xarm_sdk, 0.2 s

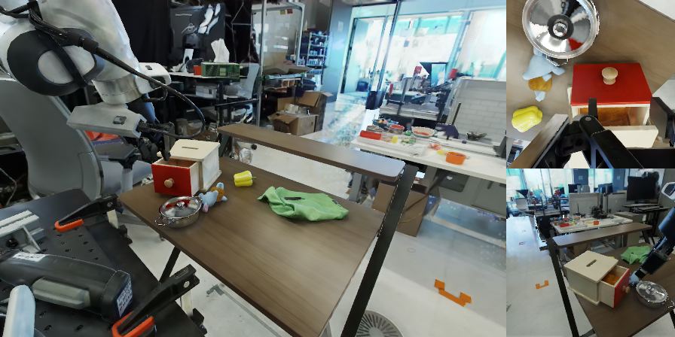R 477 225 154, 34 22 -91, -54 84 0, 55. Camera 247 -340 378, 65 64 -41, 72 -70 4
arm.set_servo_cartesian([476.9, 224.5, 153.8, 180.0, 24.1, -147.1])
arm.set_gripper_position(526)

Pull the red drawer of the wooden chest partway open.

arm.set_servo_cartesian([478.8, 224.3, 152.5, 180.1, 24.2, -147.0])
arm.set_gripper_position(529)
